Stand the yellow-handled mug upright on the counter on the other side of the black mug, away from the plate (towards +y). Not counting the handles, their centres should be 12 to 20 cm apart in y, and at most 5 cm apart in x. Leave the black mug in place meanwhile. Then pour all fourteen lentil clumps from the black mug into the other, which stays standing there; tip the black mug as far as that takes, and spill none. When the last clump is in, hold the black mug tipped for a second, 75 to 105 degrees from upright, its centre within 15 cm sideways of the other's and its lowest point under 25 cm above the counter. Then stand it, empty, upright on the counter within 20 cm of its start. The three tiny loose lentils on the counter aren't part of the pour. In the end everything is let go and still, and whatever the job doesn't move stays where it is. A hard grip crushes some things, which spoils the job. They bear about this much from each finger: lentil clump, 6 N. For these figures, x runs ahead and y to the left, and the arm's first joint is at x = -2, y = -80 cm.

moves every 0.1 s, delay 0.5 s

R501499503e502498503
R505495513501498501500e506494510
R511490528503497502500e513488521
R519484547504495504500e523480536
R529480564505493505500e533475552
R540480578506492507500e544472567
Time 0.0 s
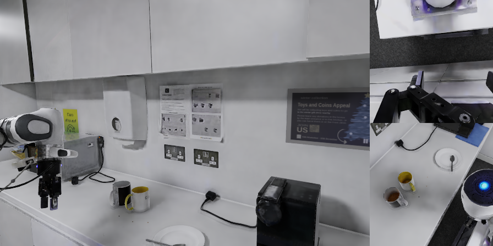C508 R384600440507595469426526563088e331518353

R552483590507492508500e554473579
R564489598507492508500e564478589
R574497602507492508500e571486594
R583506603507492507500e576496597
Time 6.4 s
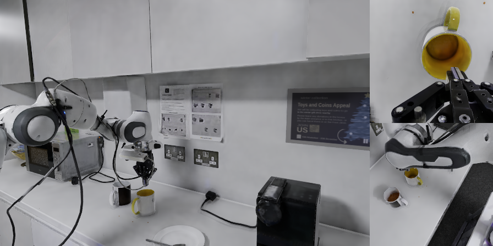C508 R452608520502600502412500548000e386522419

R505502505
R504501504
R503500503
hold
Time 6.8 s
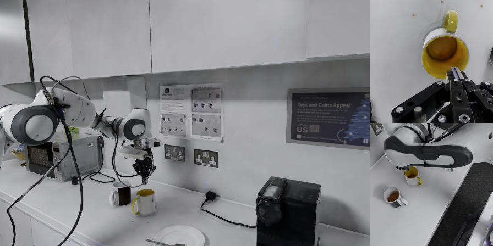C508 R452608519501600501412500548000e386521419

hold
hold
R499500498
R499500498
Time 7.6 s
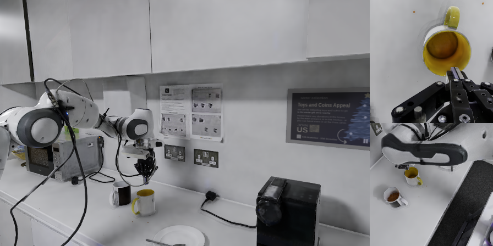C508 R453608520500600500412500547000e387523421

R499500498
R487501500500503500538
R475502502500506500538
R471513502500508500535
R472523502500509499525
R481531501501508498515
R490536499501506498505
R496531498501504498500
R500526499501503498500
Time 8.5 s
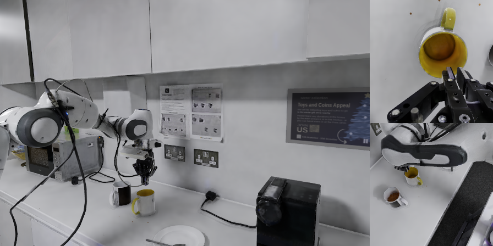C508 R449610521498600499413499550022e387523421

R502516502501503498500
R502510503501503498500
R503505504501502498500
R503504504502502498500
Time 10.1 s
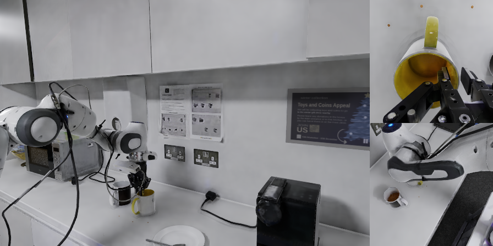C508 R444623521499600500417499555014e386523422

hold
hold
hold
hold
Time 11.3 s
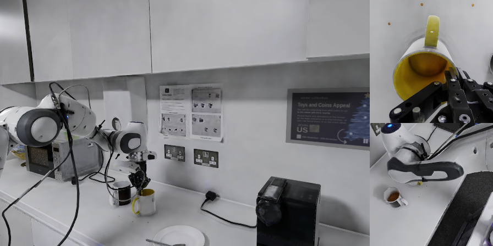C508 R445621521500600500417500555006e385522421

R496489498
R497489498
R497489499
R497490499
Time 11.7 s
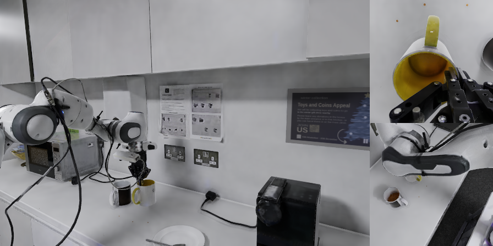C508 R445611522501600501417501556006e384521420

R497493500
R498496500
hold
hold
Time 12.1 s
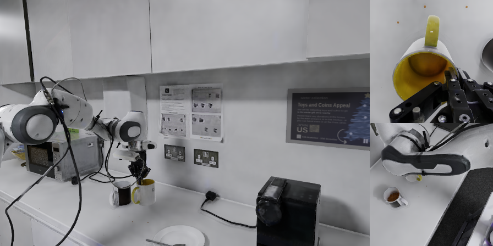C508 R445610521501600500417501556006e384521420

R501502500
R501502500
R500502500
R500502500
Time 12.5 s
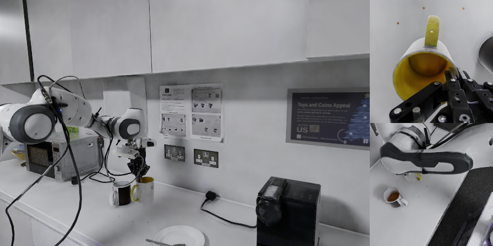C508 R444608521500600500417500556006e383520419

R500502500
R500502500
R500502500
R500502500
R498484502500494500494
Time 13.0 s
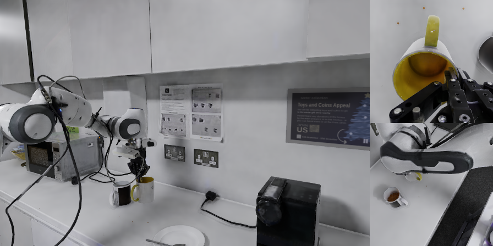C508 R445608521500600500417500556006e383520419

R495465503500488500494
R483453509500484500494
R473446514500482499494
R463455518500482499494
R459468520500483499494
R464480517500486499494
R466489517499486499494
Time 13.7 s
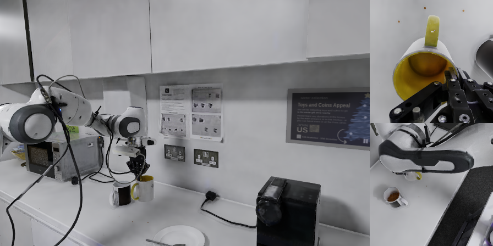C508 R443603522499600500412499547006e382520419

R466493517499486498494
R470495516499487498494
R468495518500487498494
R467496520500486497494
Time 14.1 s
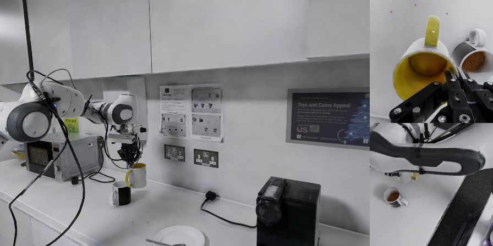C508 R432592527498600501406498533006e380519418

R471496519500487497494
R469496520499487497494
R469497522499486496494
R473498521499487496494
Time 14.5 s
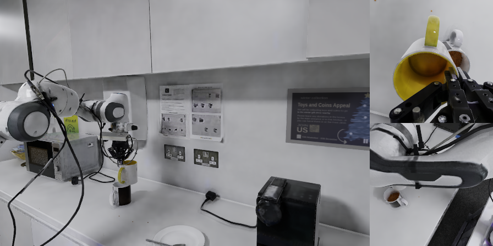C508 R419591532497600501402497517006e377519420

R471499523500487496494
R470500524500486497494
R473500523500487497494
R472503524500487497494
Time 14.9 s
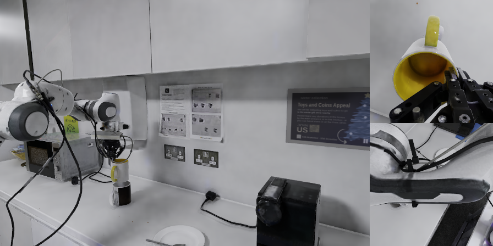C508 R408590536497600501400497505006e375519421

R471507525500486496494
R474509523500487496494
R475517523500487496494
R477524523500486497494
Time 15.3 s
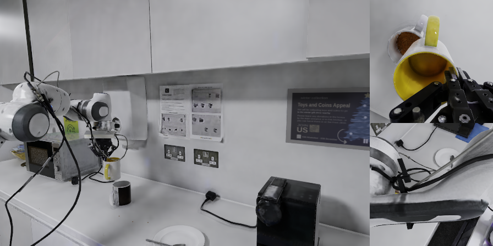C508 R395590542497600501401497489006e373520424

R482525523501487497494
R487532522502490497494
R491537521502494497494
R494537518502496496494
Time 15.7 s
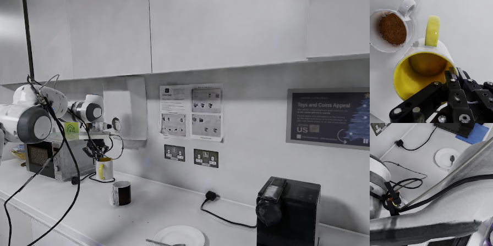C508 R384593546497600500403497476006e372522427

R498538513502497496494
R500535510502498496494
R502531508502499496494
R504526506502499496494
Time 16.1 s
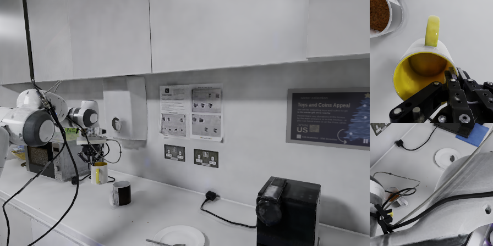C508 R377602550496600498406496466006e372525431

R504519506503500496494
R504516506503500496494
R505513505503500496494
R506512505502500496494
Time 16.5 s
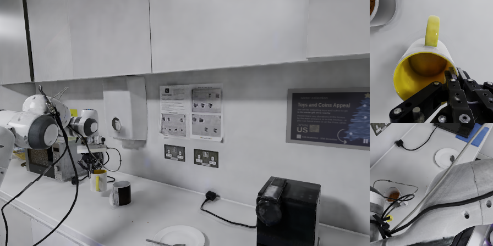C508 R375613552496600498407496464006e373528434

R506512505502500496494
R507512505502501496494
R507512505502501496494
R507511505502501495494
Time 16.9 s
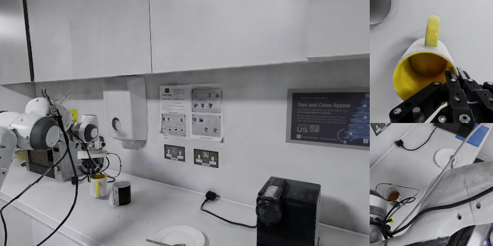C508 R375618552496600498407495463006e373529435

R507508505502501495494
R507505505503501495494
R507503505503501496494
R507502505502501496494
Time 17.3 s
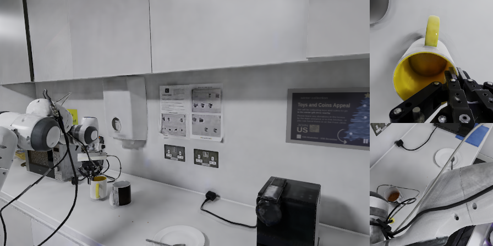C508 R374621552496600498407495463006e373529436

R507502504502501496494
R507502504502501496494
R505502504502501496494
R503501502501501497494
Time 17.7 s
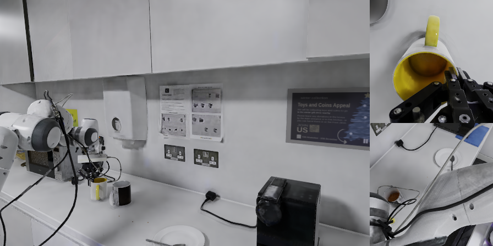C508 R375622552496600498407496462006e374530436

hold
hold
hold
hold
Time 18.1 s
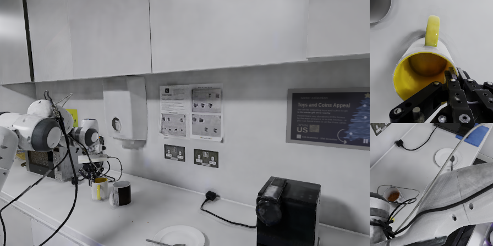C508 R376623553498600499407498463006e374530436

hold
hold
R500498499500500500532
R500497499500500500532
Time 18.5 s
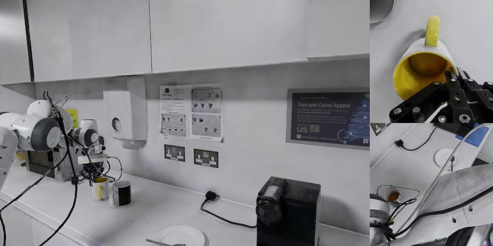C508 R376623554500600500407500463006e373530436

R500478499500500500531
R500462499500500500520
R509453496501500502510
R518450493502499503500
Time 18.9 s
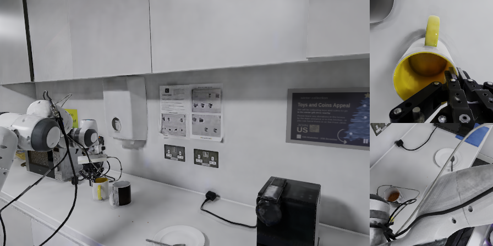C508 R376623554500600500407500463007e373529436

R530467490504499506500
R539484487506497508500
R536499486505497508500
R537509486507497508500
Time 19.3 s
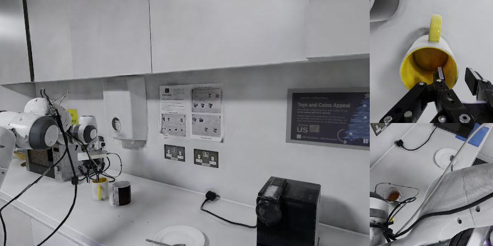C508 R377616554501600502407502464037e373528434

R536512487508497507500
R530511488508496507500
R532510487508496507500
R534509487509496507500
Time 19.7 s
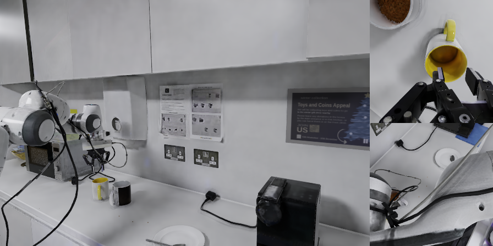C508 R387603553500600508407503464038e373524429

R531508488509497506500
R532509488509497506500
R530509489509497506500
R526509490508496506500
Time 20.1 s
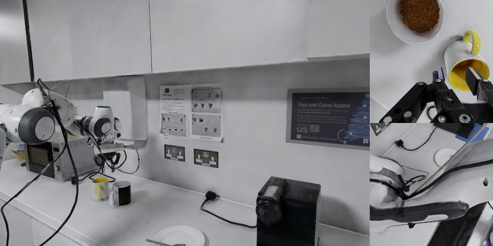C508 R401605551495598517407502463038e377521424

R519508492506497505500
R514507494505497504500
R510506496505497504500
R507506497504497504500
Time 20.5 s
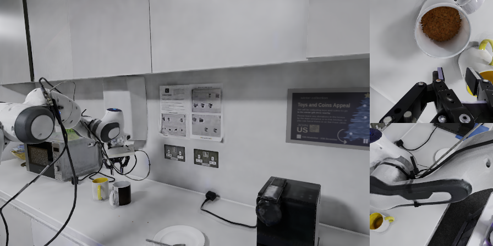C508 R414606548491596526407501462038e380520421

R507506497503497504500
R505506498503497504500
R504506499503498504500
R504507500503498504500
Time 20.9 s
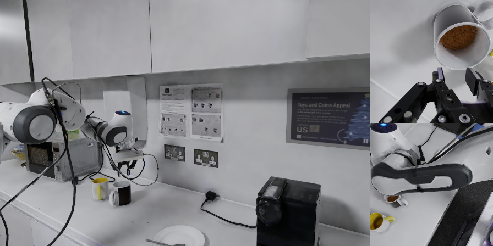C508 R421607546489595530408502462038e382520419

R504507500503498503500
R503507501503498503500
R501507502503497503500
R498507502502497504500
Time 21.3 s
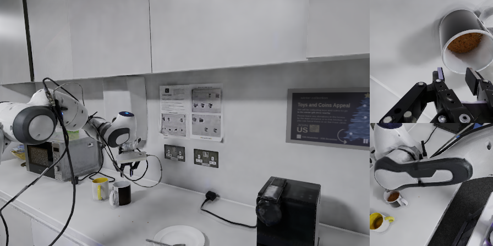C508 R425607545488594532408501461038e383520418

R497507503502498504500
R496507503502498504500
R496507503502498503500
R496507503502498503500
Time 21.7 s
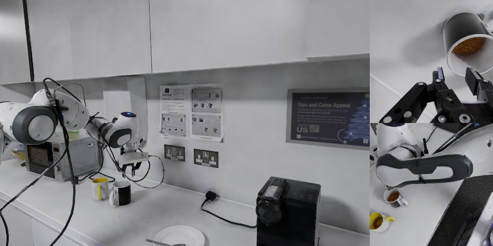C508 R427607544488594533408502461038e383520418

R497506503501498503500
R498505503
R499503503
R499501503
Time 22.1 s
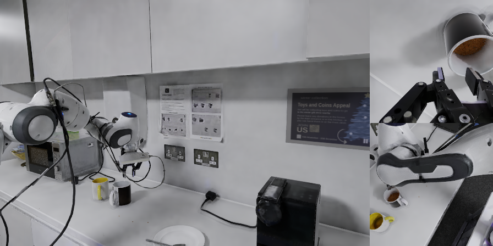C508 R427607544487593533408502461038e384520418

R500499503
R500497503
R501497503
R501498502
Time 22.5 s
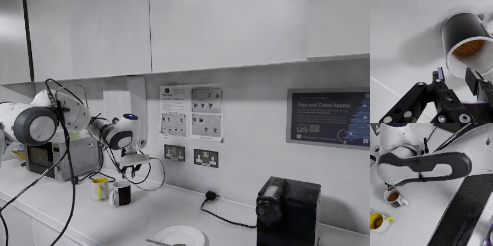C508 R426609544485593534409500459038e384520418

hold
hold
hold
hold
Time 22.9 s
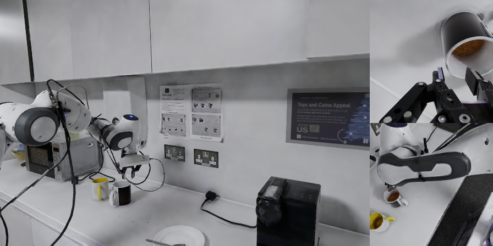C508 R426609544484593534409500459038e385521418

hold
hold
hold
R500511500
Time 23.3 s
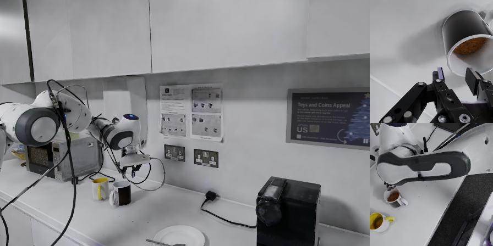C508 R426609545484593534409500459038e385521418

R502522502
R502531502
R503536503
R503532502
R502527501
R501517499501500497500
R501509498501500497500
R501504498501500497500
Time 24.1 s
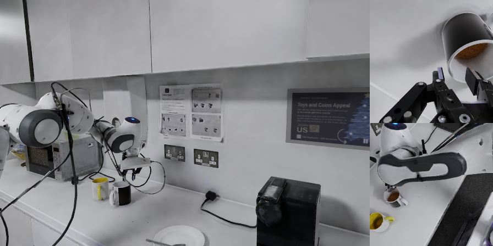C508 R427615545483593533409497460038e387523420

R501502497501500497500
R501502497501500497500
R500502497501500497500
R500502496
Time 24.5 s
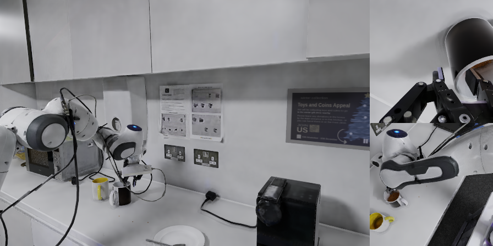C508 R427622546482592534408497460038e389525422

R499501496
R500499496499500498462
R500497496499500498462
R501497496499500499465
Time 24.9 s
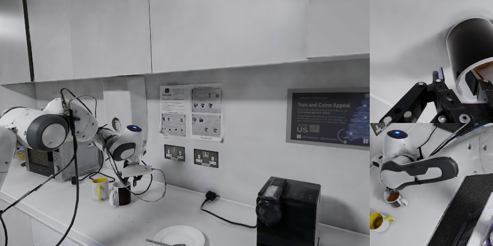C508 R427622546483592534408498460038e389525422

R502498497499500499476
R502500498499500500486
R501501499499500500493
R500500500500500500493
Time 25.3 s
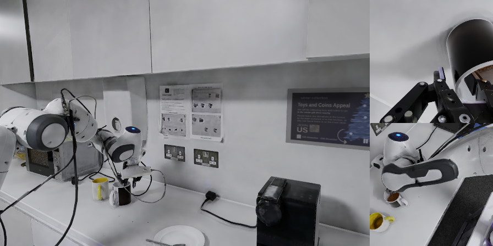C508 R427623546484592535408499460030e389525422

R500500500500500500493
hold
hold
hold
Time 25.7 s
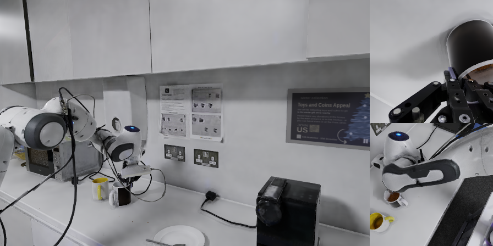C508 R427622546485593535409500460008e388524421

hold
R500489500
R500478500
R500465500
R499452500
R499457502
R500467503
R500480504
R500489504
R501492505
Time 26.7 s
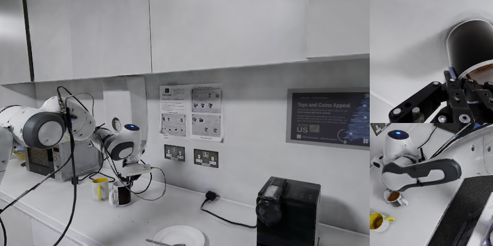C508 R427618545485593534409501459008e387523420

R501491505
R501491506
R501493505
R500496504
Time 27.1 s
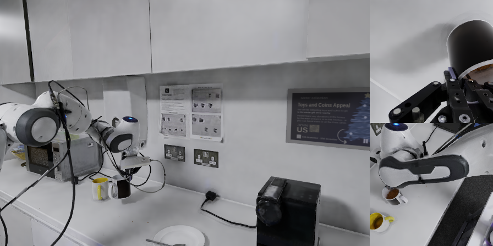C508 R427612544486593534409502458008e385521418

R499499503
R499501503
R498502503
R498502503
